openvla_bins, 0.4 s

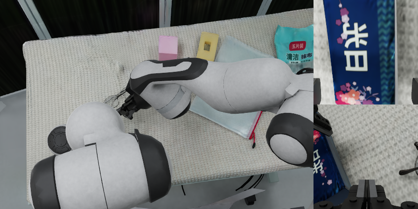R -123 24 1164, -70 39 60, 20 -69 69, 1. L -251 129 1176, -5 13 99, 14 98 -12, 76. Camera 1180, 0 -36 -93

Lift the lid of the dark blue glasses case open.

128 128 128 128 127 128 0 128 128 128 128 128 128 228
